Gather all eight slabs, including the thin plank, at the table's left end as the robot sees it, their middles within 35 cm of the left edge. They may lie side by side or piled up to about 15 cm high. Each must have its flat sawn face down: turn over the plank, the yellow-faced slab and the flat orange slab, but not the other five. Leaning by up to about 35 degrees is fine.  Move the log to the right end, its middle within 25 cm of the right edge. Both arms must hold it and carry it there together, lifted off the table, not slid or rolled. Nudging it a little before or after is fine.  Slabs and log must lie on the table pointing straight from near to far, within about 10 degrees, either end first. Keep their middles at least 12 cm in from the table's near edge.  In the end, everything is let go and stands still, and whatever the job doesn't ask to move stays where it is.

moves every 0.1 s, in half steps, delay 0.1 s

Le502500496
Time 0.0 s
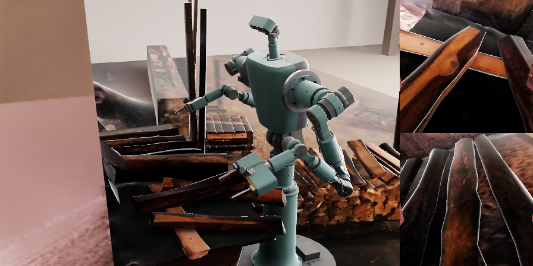C520 R470674796413538468478529593086e598677835 L521674594411535470459472587086e636694644

R500496500 L498502501e508500484
L500506500499504498500e515498470
L502512499499508496500e523496454
L502514499501508494500e527492441
L503516498499508493500e534488430
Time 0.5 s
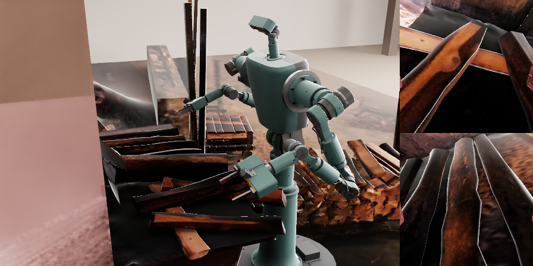C520 R470674796413538468478530593086e598677834 L522676594411537472461472588086e640693637

L503518495499510493500e538480419
L505520493499510493500e539472411
L507520492500510490500e540462399
L505520491501512489500e534452392
L504518486501512489500e531442387
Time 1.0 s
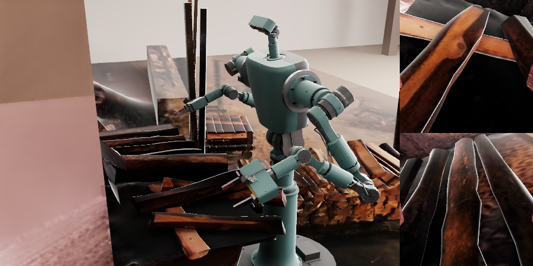C520 R470674796413538468478530593086e598677835 L523681592412544480466473590086e649685614

L506516485503510488500e522430383
L503512488502510486500e512422383
L500506487502510486500e501412385
L496500488504510486500e491402388
L493498491506510485500e478394395
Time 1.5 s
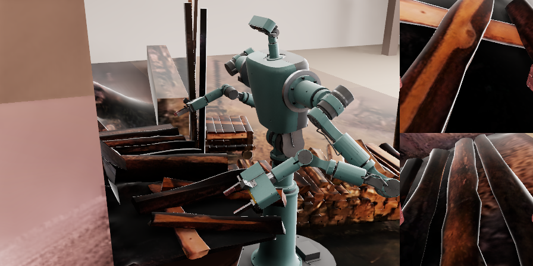C520 R470674796413538468478530593086e598677835 L524684587416554489470472591086e653666585

L488492497504508486500e466390402
L482488504504506486500e453388415
L479486512506508485500e442386423
L474482518507508487500e434386435
L471482528507508487500e426390449
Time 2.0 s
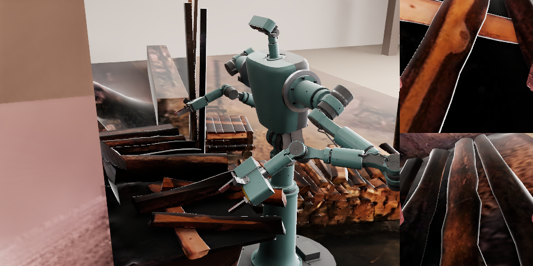C520 R470674796413538468478530593086e598677835 L519680588423564498471468590086e643637562

L471484538507508487500e418396460
L470484546507506487500e415402473
L472488555507506487500e412410482
L475494563509506488500e411420491
L473486559507506489500e419426500
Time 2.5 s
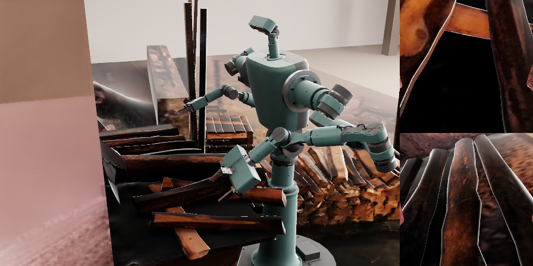C520 R470674796413538468478530593086e598677835 L512676599431572508471463588086e622612554

L478490563507506489500e422436508
L484498561507506489500e427446511
L489500557505506491500e437454514
L493500549505504491500e447464514
L495500539504502492500e457472513
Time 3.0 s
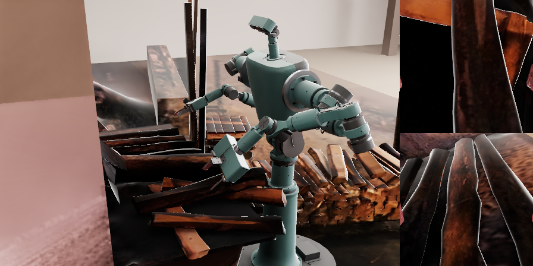C520 R470674796413538468478530593086e598677835 L507674615438577517472458586086e604597555

L498502530e469480512
L500502516500502497500e482488506
L499502506e494494502
hold
hold
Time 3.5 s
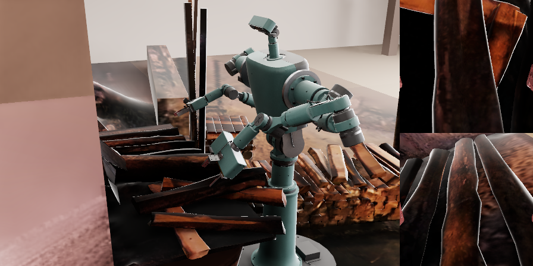C520 R470674796413538468478529593086e598677835 L506674621441578519470457585086e598594557

hold
hold
L513498526491522507460
L525496551483544514460
L530496561483550514460
L528496562483548514460
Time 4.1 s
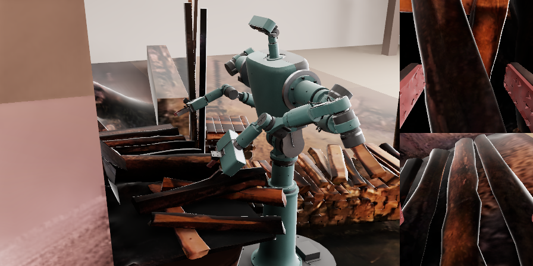C520 R470674796413538468478529593086e598677835 L509673628441576525493463593047e598594557

L529496559481548515460
L531496562481550515477
L530496561483548514495
L530496561483548514500
L530496561484548515500
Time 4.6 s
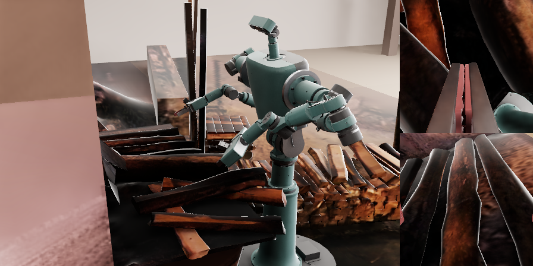C520 R470674796413538468478529593086e598677835 L517672644445574539540482590000e594593558

L528496562482550516500
L522520557484542512500
L516542553486532508500
L508560539492518503500
L499568524
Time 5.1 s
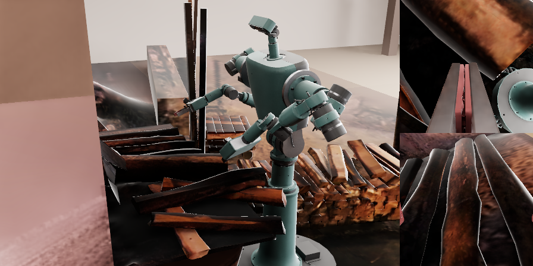C520 R470674796413538468478529593086e598677835 L523677659453574548571500570000e583594562

L496566524
L495560527
L494534528
L494510528
L492500529
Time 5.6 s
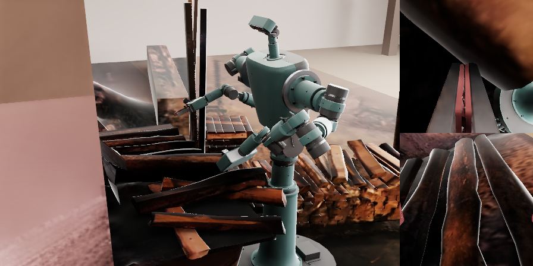C520 R470674796413538468478529593086e598677835 L520690665453574548571500570000e573607565

L494500528
L491500527
L491500527
L492500529
L492500529
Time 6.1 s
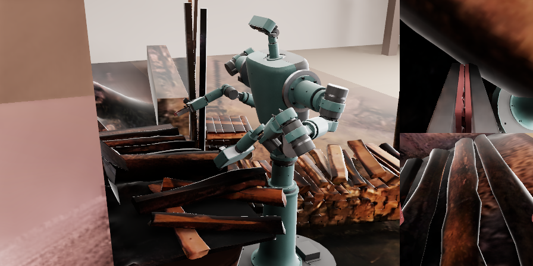C520 R470674796413538468478529593086e598677835 L518690672454574548571500570000e564607571

L492500529
L491500527
L491500527
L493500526
L493500526
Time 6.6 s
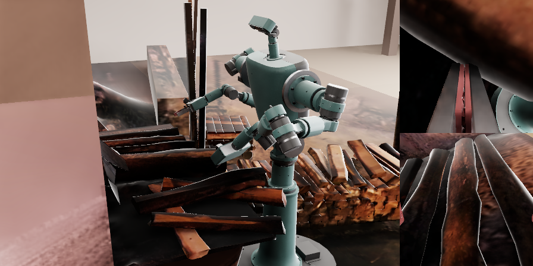C520 R470674796413538468478529593086e598677835 L516690679454574548572500570000e557607578

L491500527
L492500529
L492500529
L505468496
L514436463
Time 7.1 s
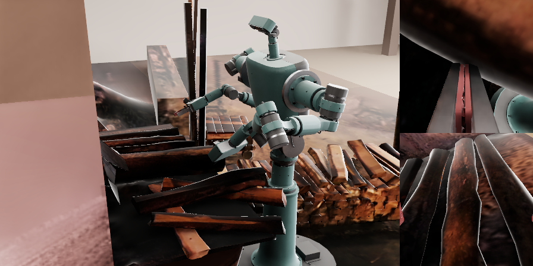C520 R470674796413538468478529593086e598677835 L514689686454574548572499569000e553604583

L512424450
L512422450
L504440433506482498540
L494460418512466493540
L486486414516458488540
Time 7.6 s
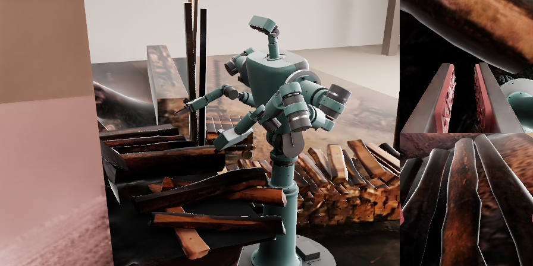C520 R470674796413538468478529593086e598677835 L517672672451574547566496575021e568589573

L479500412517454486540
L479506412517452486538
L482506412519450485521
L482506412518452484505
L480506414516454485500
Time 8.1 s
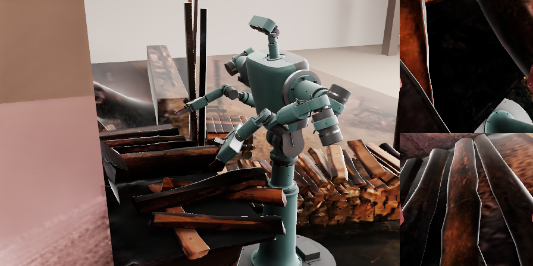C520 R470674796413538468478529593086e598677835 L512672648443574536526475593086e586595561

L479506412517452486500
L482506415517452486500
L482506415517452486500
L482506412517452486500
L489504450509472493500
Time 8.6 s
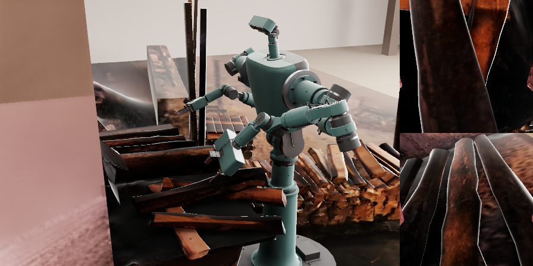C520 R470674796413538468478529593086e598677835 L507674625441577522479459589086e597597557

L497500487502494499500
hold
hold
hold
L479530509
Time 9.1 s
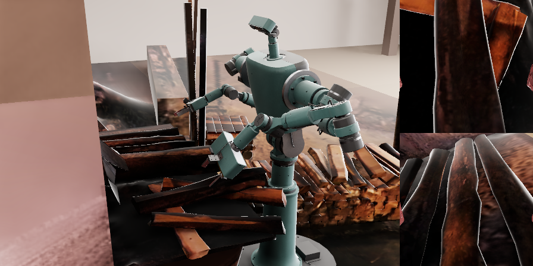C520 R470674796413538468478529593086e598677835 L506674620441578519471457586086e597598557

L458560518500498500500
L468572528
L482570529
L492554522
L495544519
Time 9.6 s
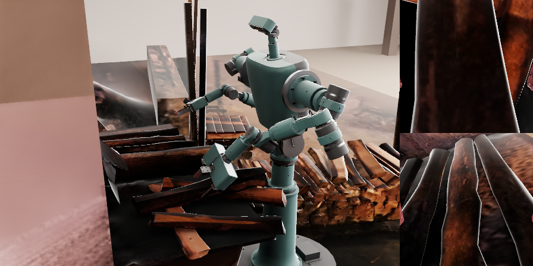C520 R470674796413538468478529593086e598677835 L499688625440578519470457585086e586605559

L497530515
L500522510
L499512506500500500460
L498504501499500498460
L500500500500500500460
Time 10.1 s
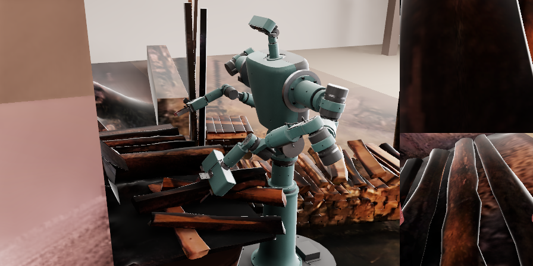C520 R470674796413538468478529593086e598677835 L498694628441578518470458586079e582610560

L501500502500500500460
L500500500500500500460
hold
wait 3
L500490500
L500480500
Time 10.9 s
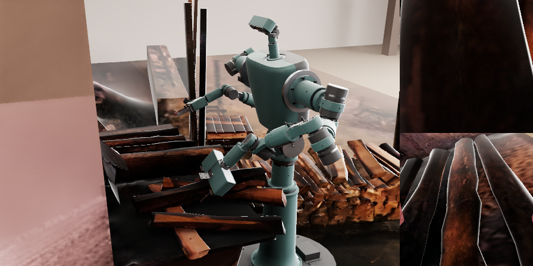C520 R470674796413538468478529593086e598677835 L498694628441579518470458586079e582609561

L502458509499502498490
L502440516
L508454549490506500490
L518478578483512498490
L524492595483516498490
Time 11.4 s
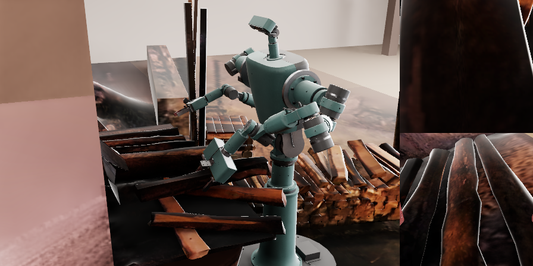C520 R470674796413538468478529593086e598677835 L501685635443581516472462588079e576599565

L523498594483514498490
L523500594482514496490
L524500595483514495490
L521512585485514497490
L517524576486512498490
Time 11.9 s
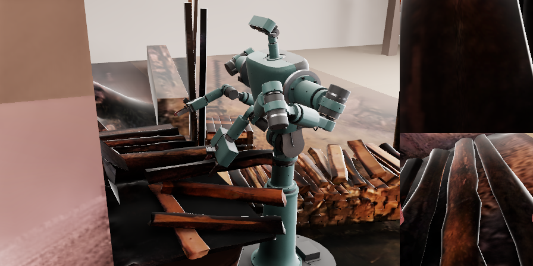C520 R470674796413538468478529593086e598677835 L507685661448585511483477596079e553591586

L512544544492506499490
L505558516
L502554503
L501540502
L500528500
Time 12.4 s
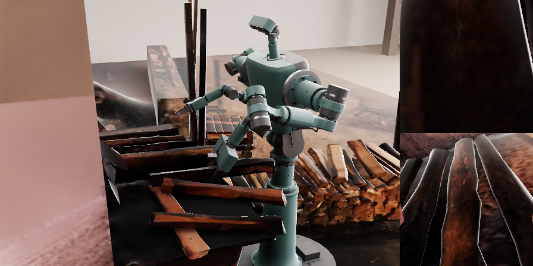C520 R470674796413538468478529593086e598677835 L509697668449586509486482597078e543598598

L500522500
L498510501
hold
hold
hold
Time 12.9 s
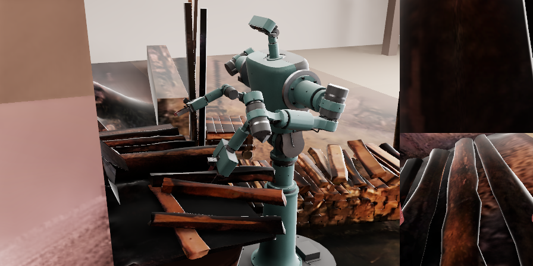C520 R470674796413538468478529593086e598677835 L509701668449586508486482597078e542602598

L499498498500500500514
L500498500500500500509
L498500501500500500506
hold
hold
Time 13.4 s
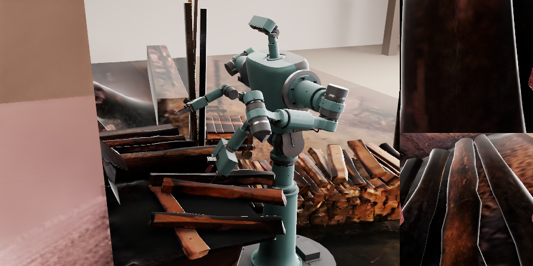C520 R470674796413538468478529593086e598677835 L508700668449585509486482597088e543601598

hold
L502464493
L503430488
L500416480498502501500
L503418475
L520446448493510498500
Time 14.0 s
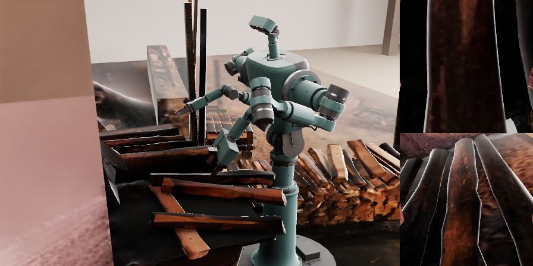C520 R470674796413538468478529593086e598677835 L510687665449586508487483598088e548589594

L533474423489518496500
L540492415488520494500
L543502410485520494500
L543504410485520494500
L542504411486520496500
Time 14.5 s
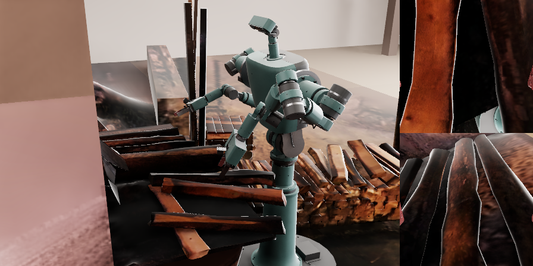C520 R470674796413538468478529593086e598677835 L520682645455589507505495600088e565581579

L522502450493510498500
L503500485
hold
hold
hold
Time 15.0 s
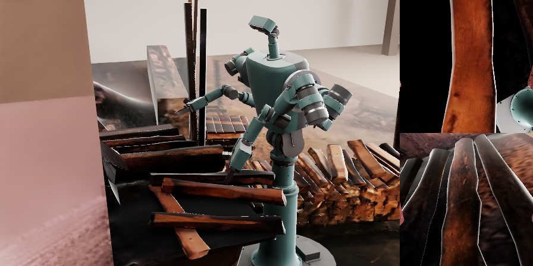C520 R470674796413538468478529593086e598677835 L524682636456590506512500599088e574583570

L489524506
L479546512
L489554511
L498552504
L501548502
L501544502
